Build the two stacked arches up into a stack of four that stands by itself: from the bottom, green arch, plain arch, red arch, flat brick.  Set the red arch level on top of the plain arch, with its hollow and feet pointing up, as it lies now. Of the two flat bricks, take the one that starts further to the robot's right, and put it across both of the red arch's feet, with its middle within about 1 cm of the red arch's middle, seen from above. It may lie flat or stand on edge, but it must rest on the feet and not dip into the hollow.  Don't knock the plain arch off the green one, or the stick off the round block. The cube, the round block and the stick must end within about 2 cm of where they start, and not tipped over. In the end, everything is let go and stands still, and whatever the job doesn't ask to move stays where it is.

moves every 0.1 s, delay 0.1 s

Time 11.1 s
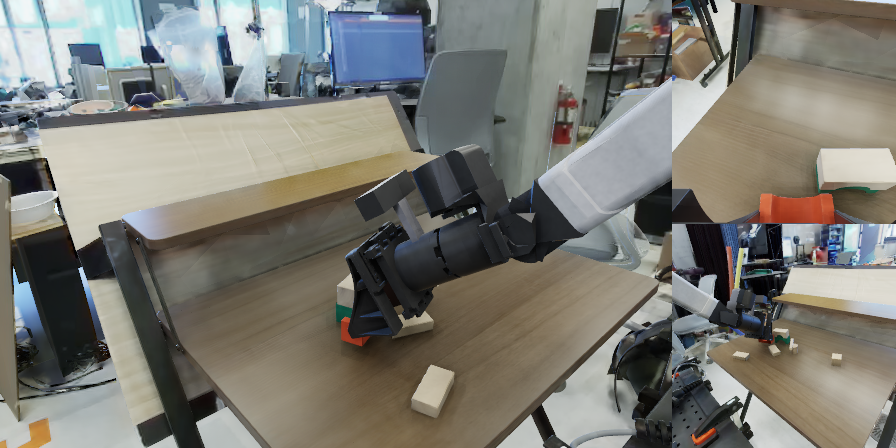C521 R505573371425551542548499588055

R515459515499502499490
R517483519496503497490
R518497516495502496490
R514503510495501496490
R510508506495500496490
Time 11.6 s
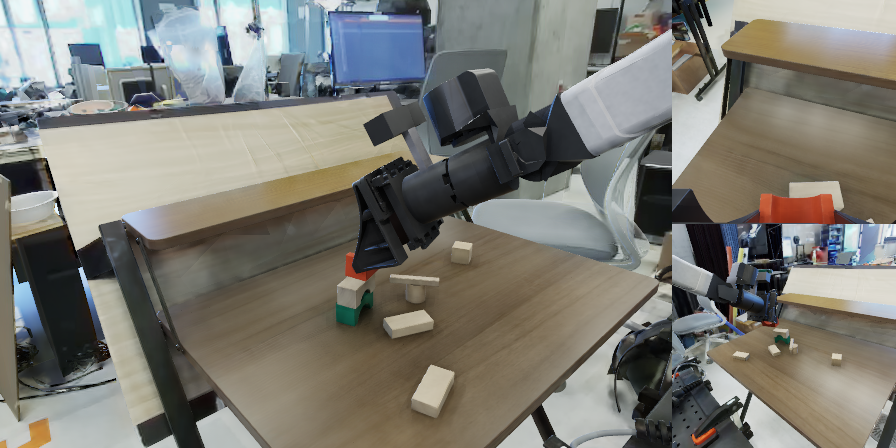C521 R508560379426550545551498586055

R508512504495500496490
R508512505496500497490
R509510507496500498490
R509507509497500498490
R508505508
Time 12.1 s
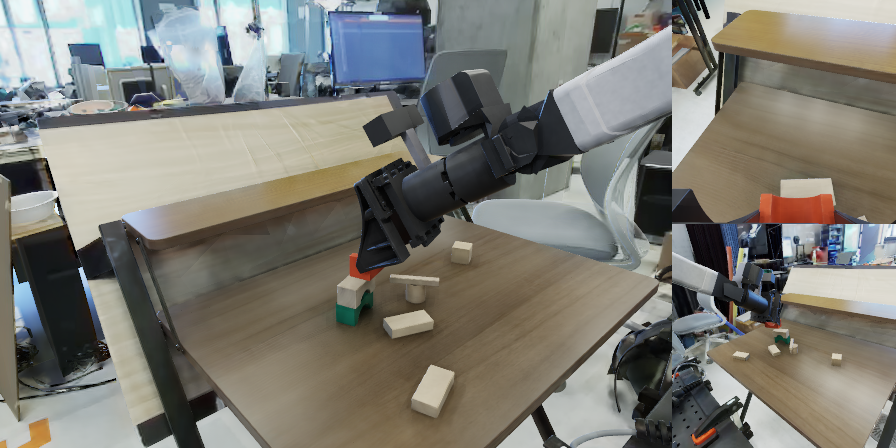C521 R509562381427553544551500586055

R506504505
R505504501
R504504500
R504504500
R504504501
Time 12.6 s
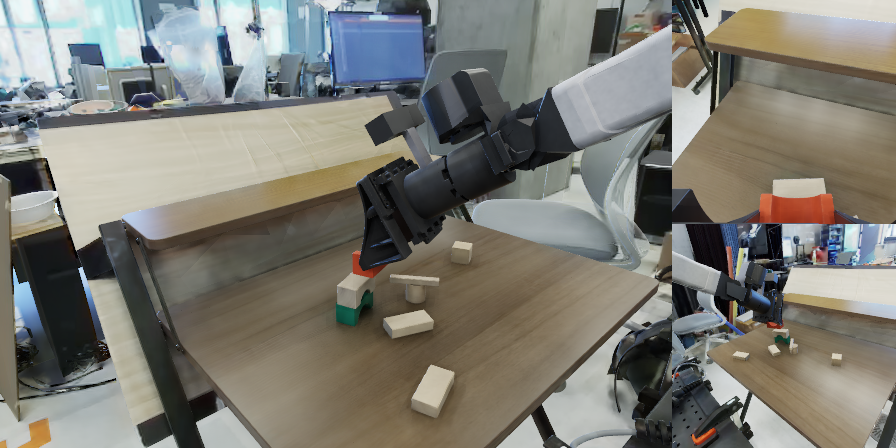C521 R509562382428554543551500586055

R504503501
R503502502
R502501501
hold
hold
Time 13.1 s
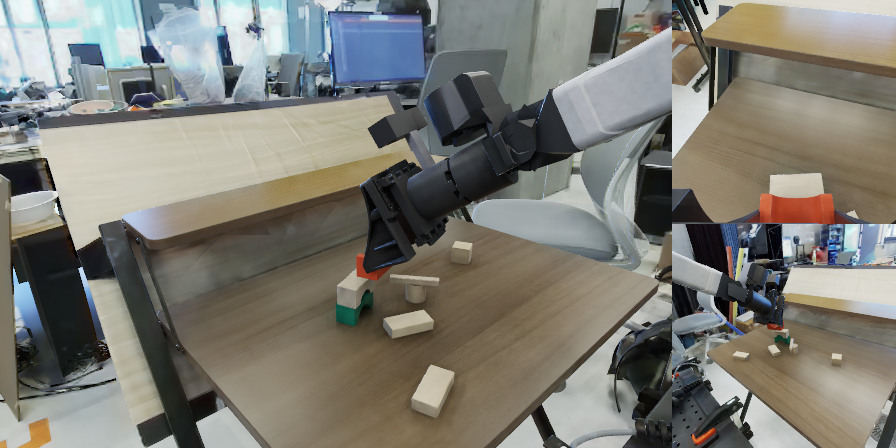C521 R511563383428555543551500586055

hold
R493499504501499501490
R487499507502499502490
R482500510503498503490
R482503508503498502490
R486503505502498502490
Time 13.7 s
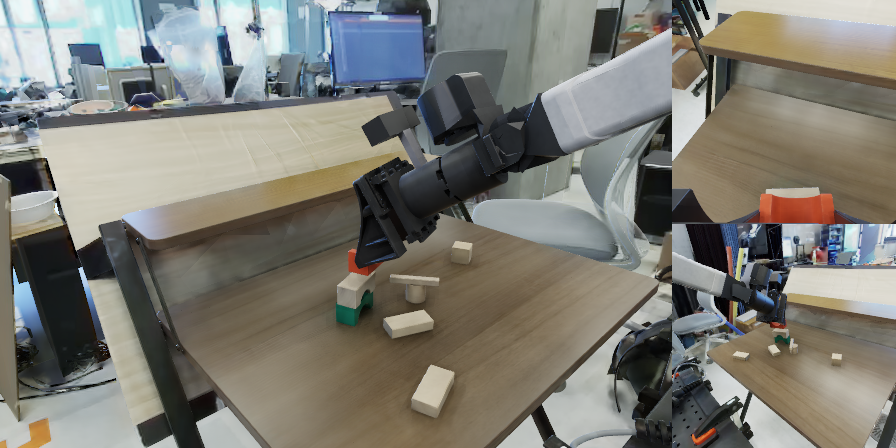C521 R507563387426552544551500586055

R490506502
R492506499
R492504499
R493505499
R492504499501499500490
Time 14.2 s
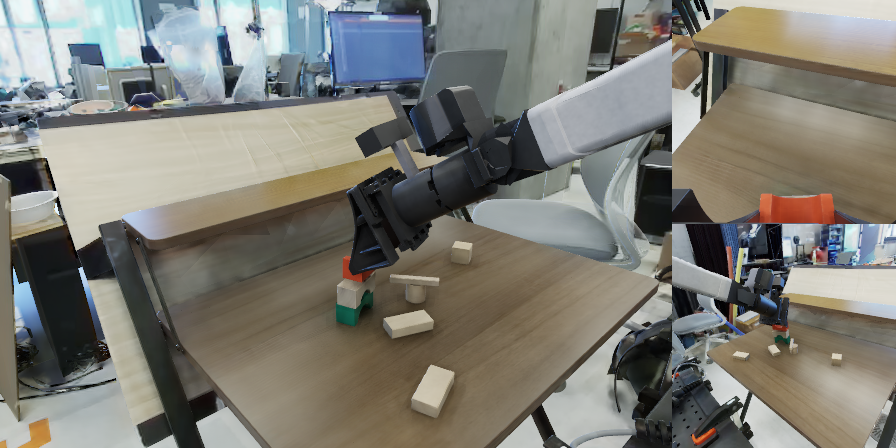C521 R506567387426552543550500586055

R492503500
R492503499
R494504498
R495503497
R494502497
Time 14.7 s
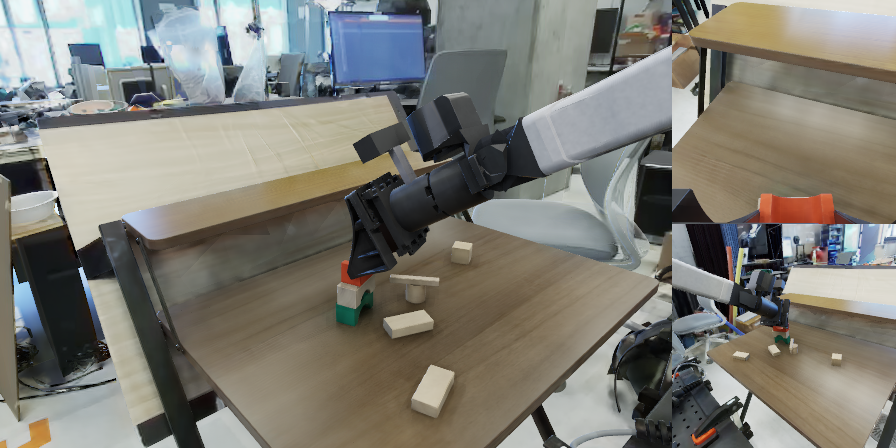C521 R506569388426553543550500587055

R494501497
R494501497
R494501497
R495500498
R497500499
hold
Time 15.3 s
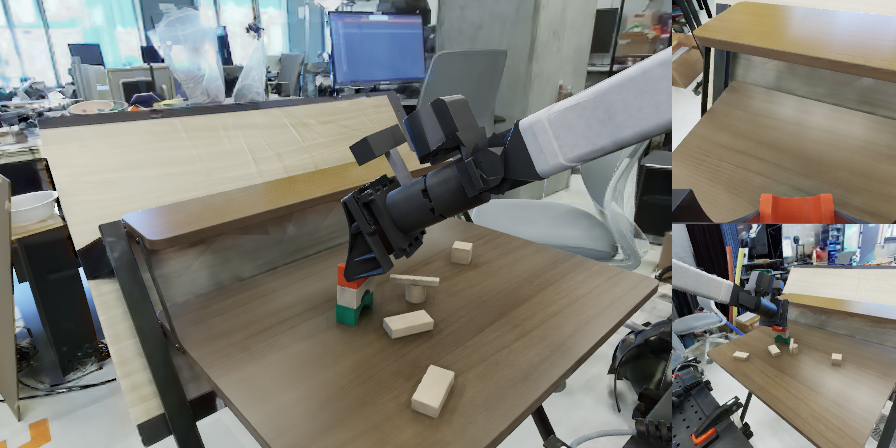C521 R504569387426552542549499587055

R501501502
R502502501
R502503501
R503502501
R502502500
R502502500
R502502500
R502502500
R501502499
R501502499499500500520
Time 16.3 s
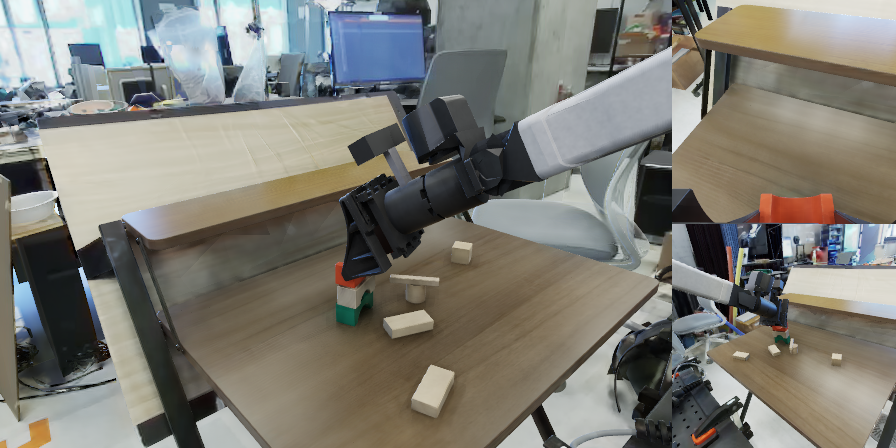C521 R504568387426551543549499587055

R501501499499500500520
R500500500499500500516
hold
hold
hold
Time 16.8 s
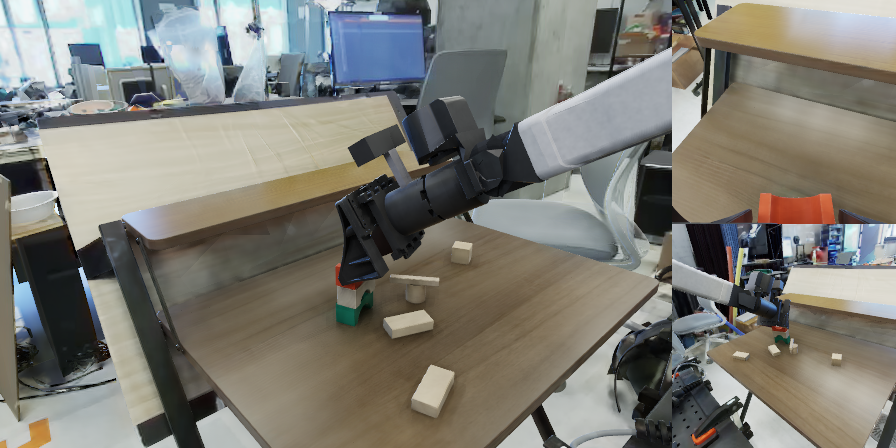C521 R504569387426552543549499587074

hold
R500491499500500501500
R500480499501500502500
R500467498503500503500
R501454498504500504500
R506444495505500504500
R510434493506500505500
R515439491504501504500
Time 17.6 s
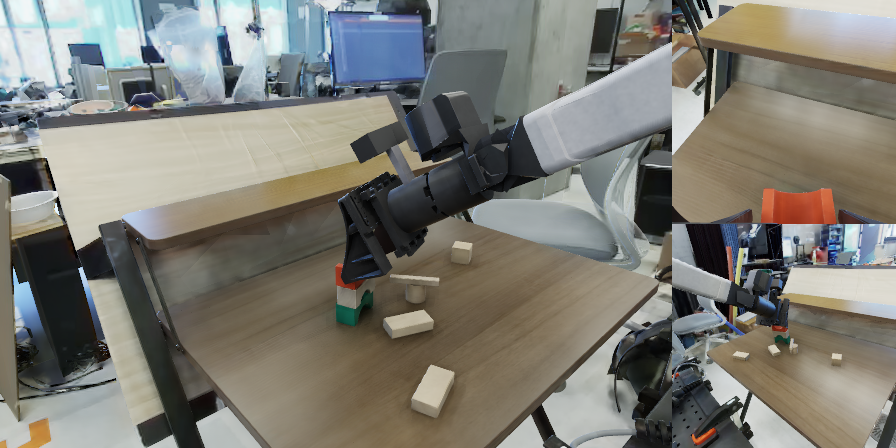C521 R505564385426552543549499587074

R518451490503501503500
R522471489501503501500
R526487487499505500500
R524498488499512500500
R521499491501519502500
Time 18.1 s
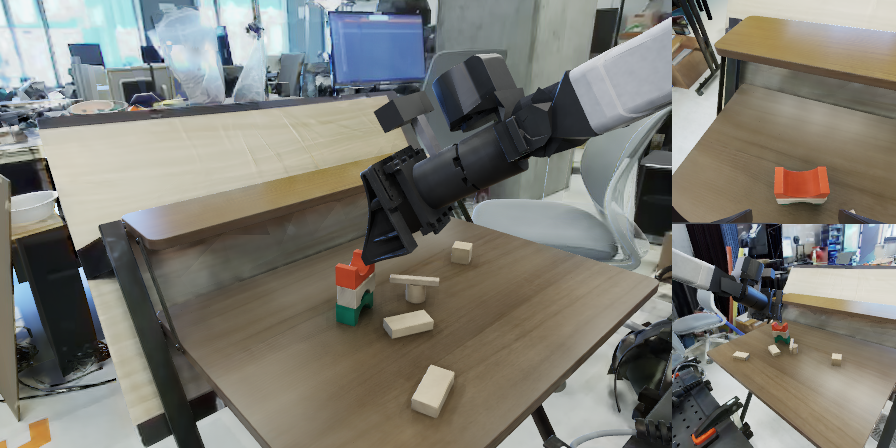C521 R514561379429555543552500585074

R514494496504524504500
R507488500506526506500
R500483502507527507500
R499482503508528508500
R503484505507529508500
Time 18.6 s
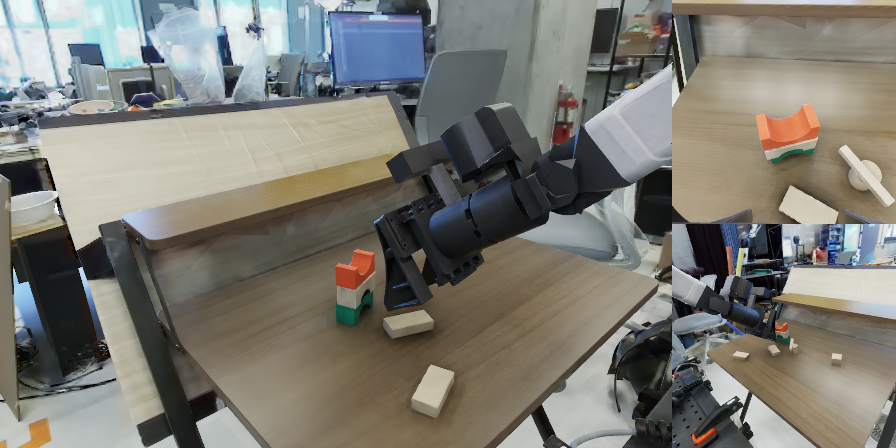C521 R519572374445559560573499568074

R506489505507529507500
R507492505506527506500
R507496503505523506500
R507501501504520505500
R507505500502516504500
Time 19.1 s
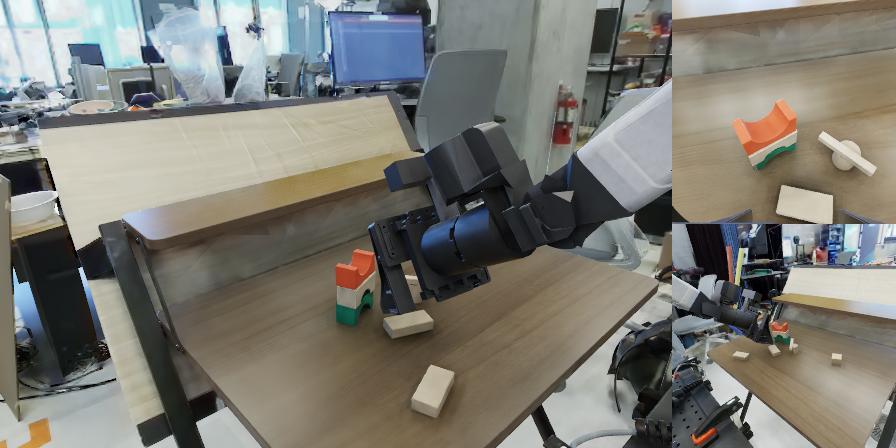C521 R520573373461554574588498547074

R507508500501512503500
R505508499501508502500
R504507498501506502500
R503507497501504502500
R501506496501503502500
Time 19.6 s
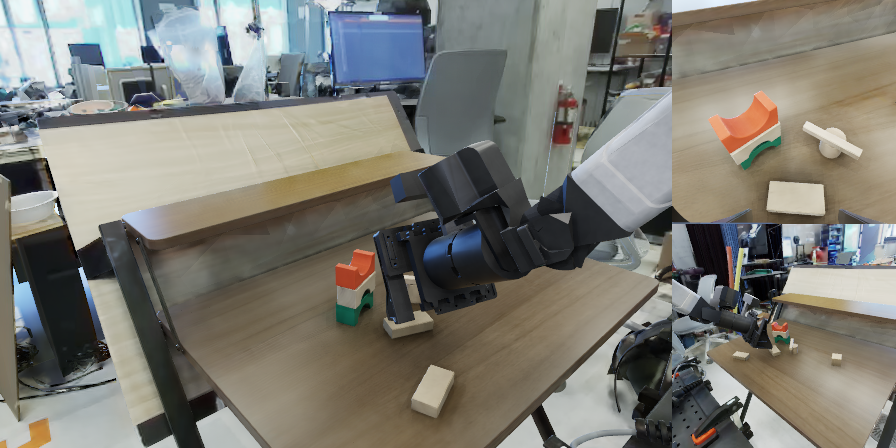C521 R522576373469553579593499537074

R500504496501502502500
R499502498501502502500
R499499498502502502500
R499498499502502502500
R499498499
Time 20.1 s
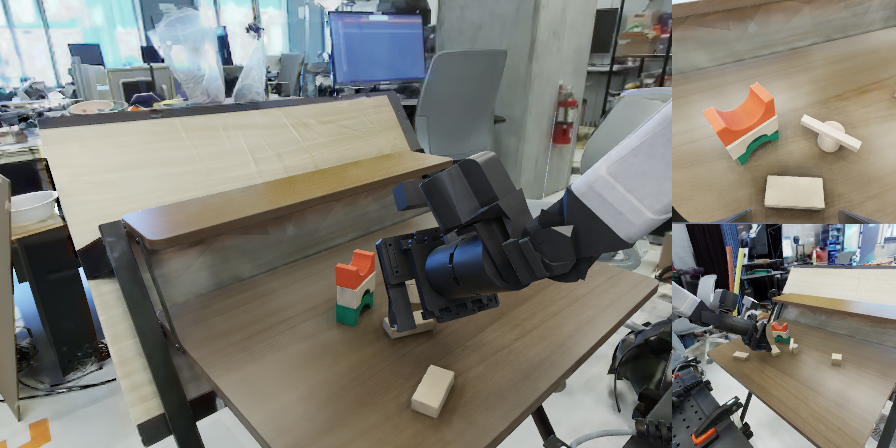C521 R523578372470553579593499536074

R499498499
hold
hold
hold
R500498500
